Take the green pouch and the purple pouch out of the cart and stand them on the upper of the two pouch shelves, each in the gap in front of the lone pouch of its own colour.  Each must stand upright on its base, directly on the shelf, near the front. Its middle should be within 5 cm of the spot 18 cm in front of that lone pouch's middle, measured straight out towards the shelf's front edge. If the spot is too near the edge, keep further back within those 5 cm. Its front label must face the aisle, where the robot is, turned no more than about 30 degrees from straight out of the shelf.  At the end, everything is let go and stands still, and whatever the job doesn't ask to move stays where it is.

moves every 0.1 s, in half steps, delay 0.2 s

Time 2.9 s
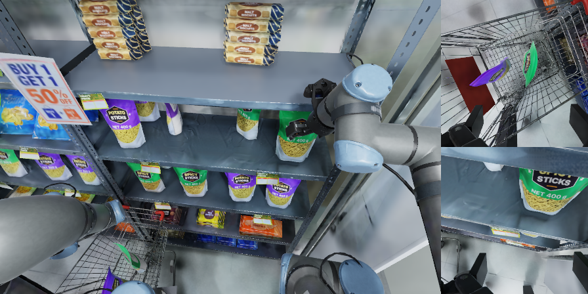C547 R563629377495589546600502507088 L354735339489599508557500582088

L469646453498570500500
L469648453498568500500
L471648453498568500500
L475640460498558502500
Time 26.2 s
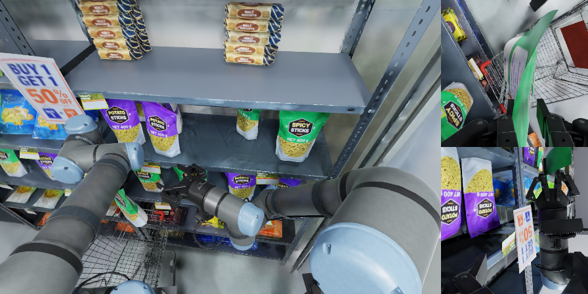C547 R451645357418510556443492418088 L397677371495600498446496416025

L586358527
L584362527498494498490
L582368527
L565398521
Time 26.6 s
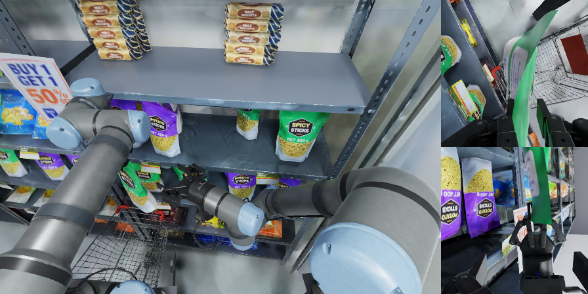C547 R451645357418510556443492418088 L412652376496600497448496415025

L550422516498498500490
L523462507
L511482504
hold
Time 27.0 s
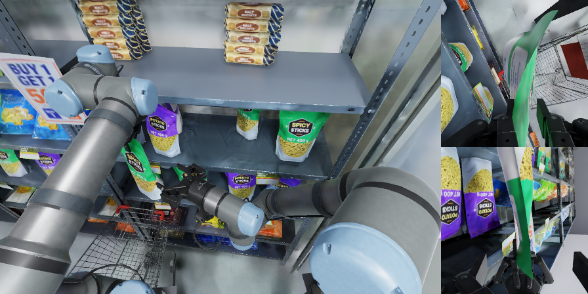C547 R451645357418510556443492418088 L422636379497600496450495414025

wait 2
R477504514
R456506528
R425510548498500500500
R413512556
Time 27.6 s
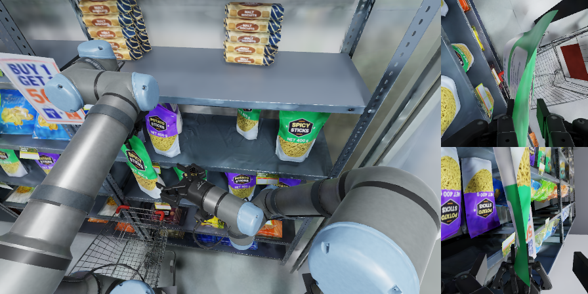C547 R448645359418510556443492418088 L422636379497600496450495414025

R416512555
R430512545
R446510536498500502460
R449508533498500502460
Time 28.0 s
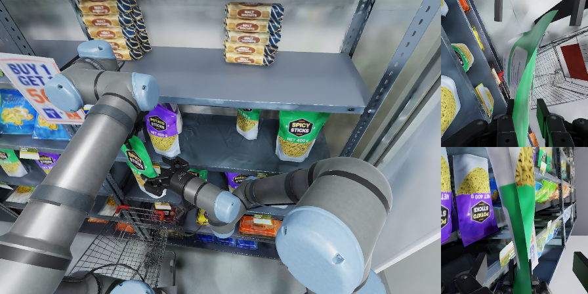C547 R434647368418510556443491418088 L422636379497600496450495414025

R469506520500500500460
R486504507500500500460
R500502500500500500460
R498502500500500500460
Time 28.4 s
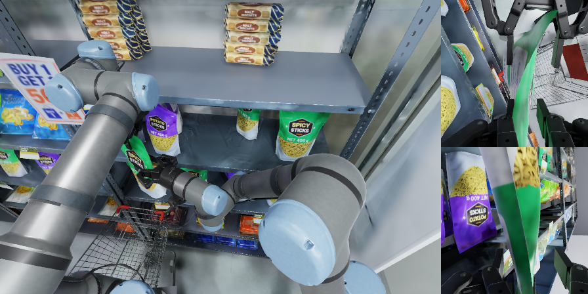C547 R427648373418510556443491418045 L422636379497600496450495414025

R496500497500500500470
R497500495500500500478
R497500495500498500480
R495500495500498500480
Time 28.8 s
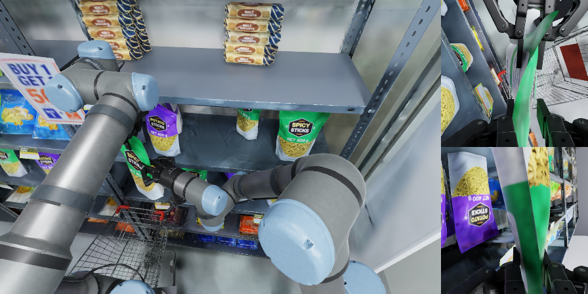C547 R428648373419510557442490419020 L422636379497600495450494414026

R495500495500498500480
R495500495
R495500495
R495500495
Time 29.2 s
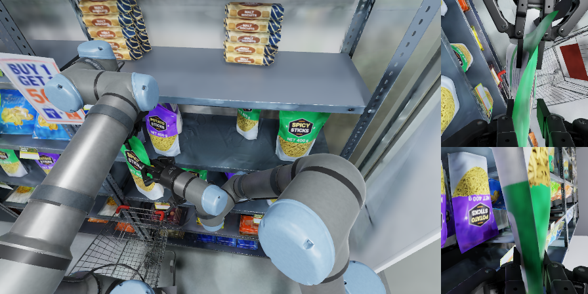C547 R428648373418510557442490419020 L422636379497600495450494414026

R497500495 L502498502502500498540
R497500495 L502498502502500498540
R497500495 L504498503502500498540
R496498497 L500498498500500500540
R498498498 L500472498500500500540
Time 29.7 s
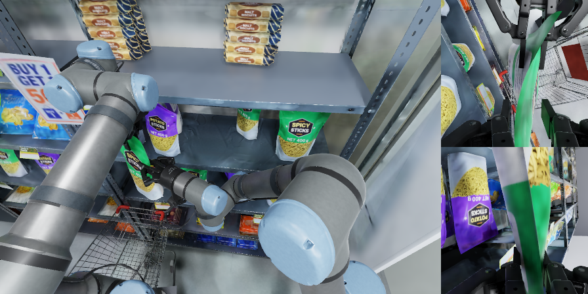C547 R428648373418510557443490419020 L422636379497600496450496414048

L500446498500500500527
L492416488500500500513
L485410475
R525500507 L465428440
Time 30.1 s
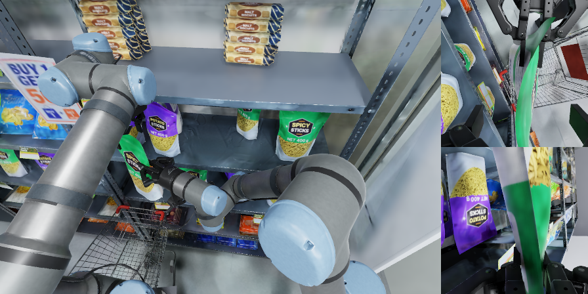C547 R427648372418511556443490419020 L422628378497600496450495414088

R548500514 L452452413
R595500527 L449474408
R618498534 L458478424
R641498540 L478490459
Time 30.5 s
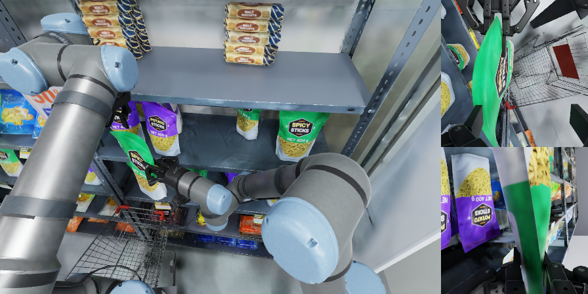C547 R434648374418510556443490419020 L415618365497600496450495414088

R641498538 L489496482
R643498541502500498490
R640498542
R626498541
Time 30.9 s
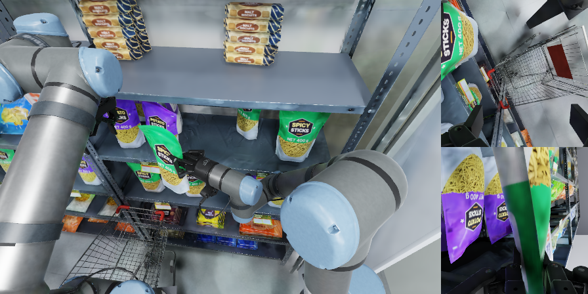C547 R460648382418510556443490419020 L412616360497600496450495414088

R615498539
R605500537
R604500539
R602502541
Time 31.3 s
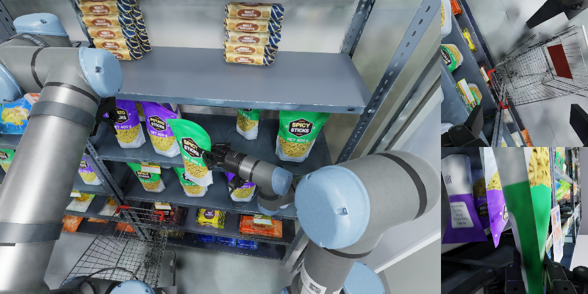C547 R482648389418510557443491419020 L412616360497600496450495414088

R602500543
R602500543
R602500541
R602500541
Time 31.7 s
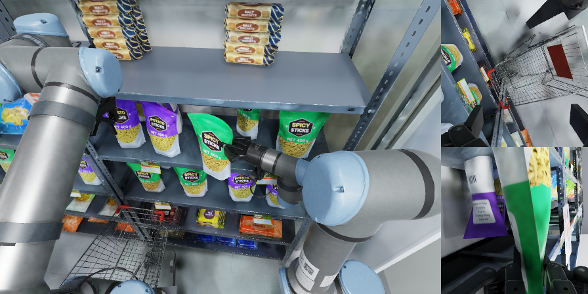C547 R500648397418510557443491419020 L412616360497600496450495414088

R602500541
R592500539
R583500535
R558504534
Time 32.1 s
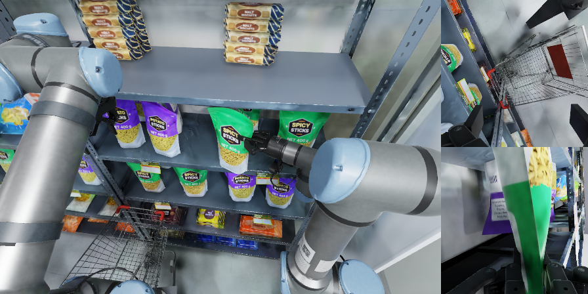C547 R518648404418510557443491419020 L412616360497600496450495414088

R544510535
R525516538
R521520537
R511512525
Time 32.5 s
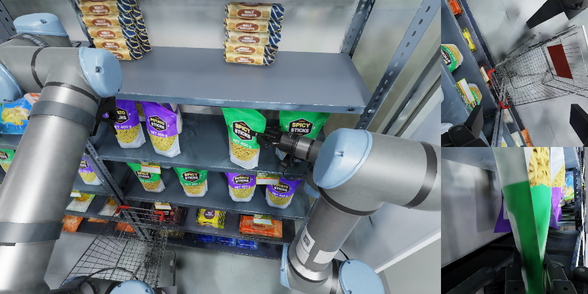C547 R527649410418510557443491419020 L412616360497600496450495414088

R506506509
hold
hold
hold
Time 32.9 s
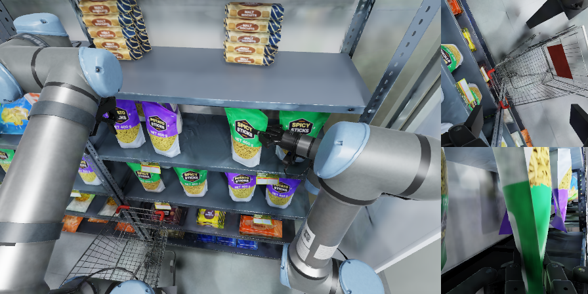C547 R528651413418510557443491419020 L412616360497600496450495414088

R500502500
R500504500
R500506500
R500506500
R500506500
R500506500
R500506500
R500506500
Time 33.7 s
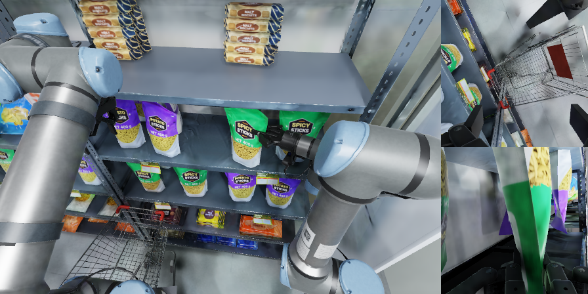C547 R528652413418510557443491419020 L412616360497600496450495414088

R500506500
R500508500
R500508500
R500506500
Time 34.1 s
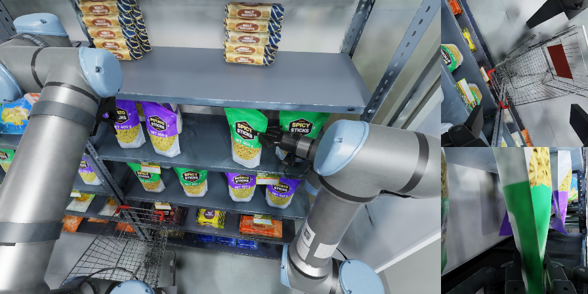C547 R528653413418510557443491419020 L412616360497600496450495414088

R500506500
R500506500
R500508500
R500500500
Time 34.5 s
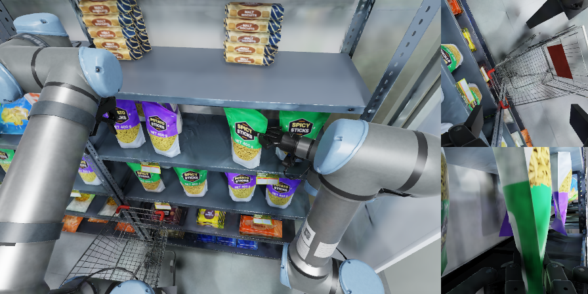C547 R528654413418510556443492418020 L412616360497600496450495414088

hold
hold
hold
hold
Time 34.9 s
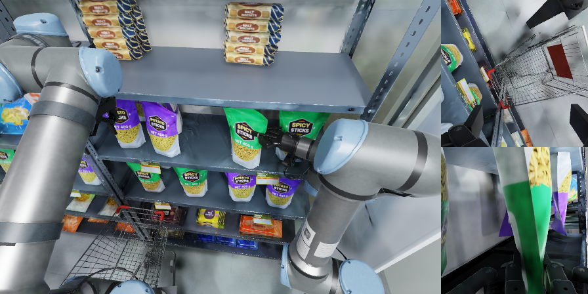C547 R528654413418510556443491418020 L412616360497600496450495414088

R500500500500500500540
R500500500500500500540
R502500500500500500540
R502500500500500500536
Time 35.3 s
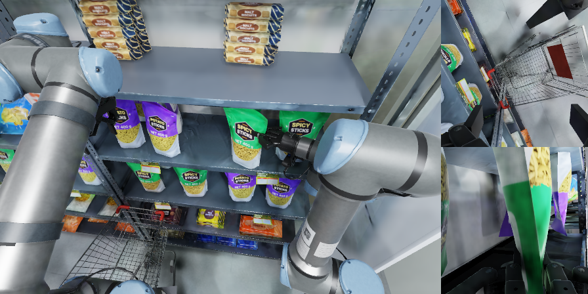C547 R528654413418510556443491419030 L412616360497600496450495414088

R502500498500500500524
R500500498500500500512
R516498489500510500500
R530496482500522500500
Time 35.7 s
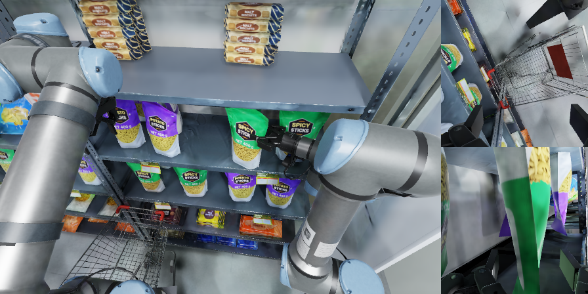C547 R529654413418510557443491419066 L412616360497600496450495414088

R549494471500534500500
R553494468500538500500
R556492462500540500500
R551492457500538500500
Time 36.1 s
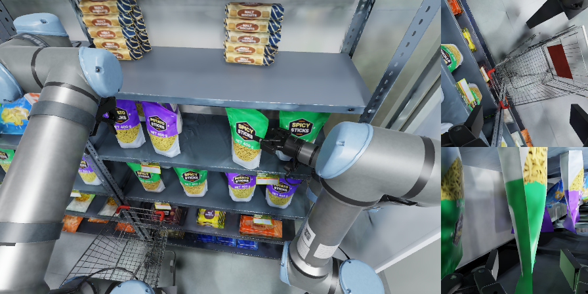C547 R536653409429510570430491429066 L412616360497600496450495414088

R528494452500526500500
R504498450500512500500
R492500468
R497500485
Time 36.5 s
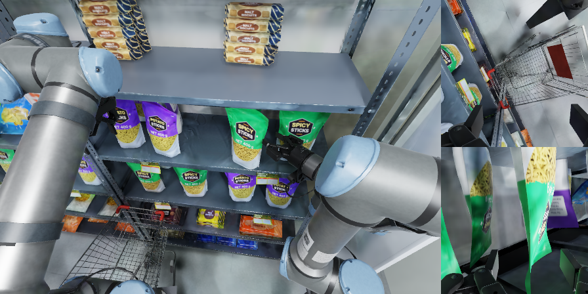C547 R541652400442510581418491443066 L412616360497600496450495414088

hold
hold
hold
hold
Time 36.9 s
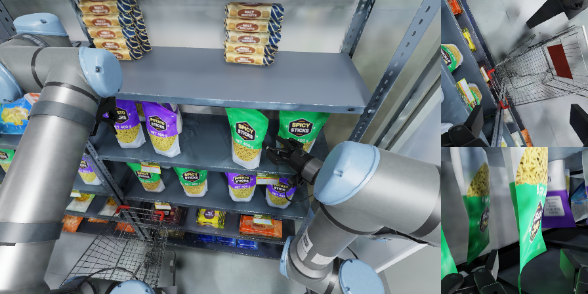C547 R541652399442510581418491443066 L412616360497600496450495414088

hold
hold
hold
hold
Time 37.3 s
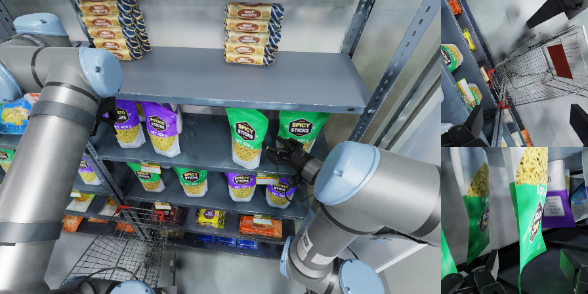C547 R541652399442510581418491443066 L412616360497600496450495414088

hold
hold
hold
hold
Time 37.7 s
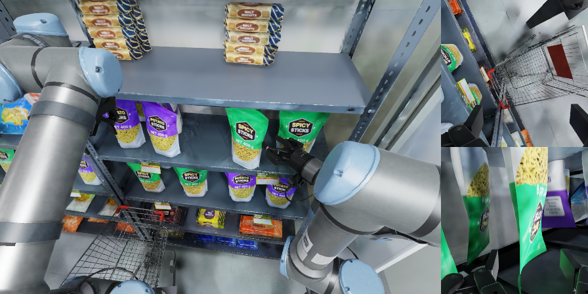C547 R541652399442510581418491443066 L412616360497600496450495414088

hold
hold
hold
hold
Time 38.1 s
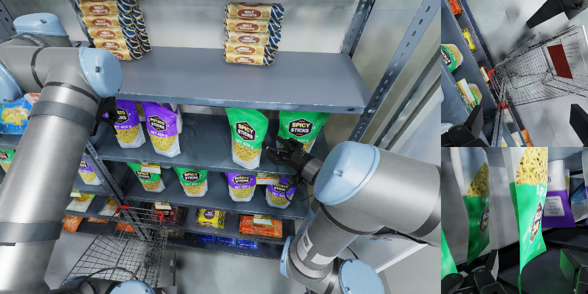C547 R541652399442510581418491443066 L412616360497600496450495414088

done
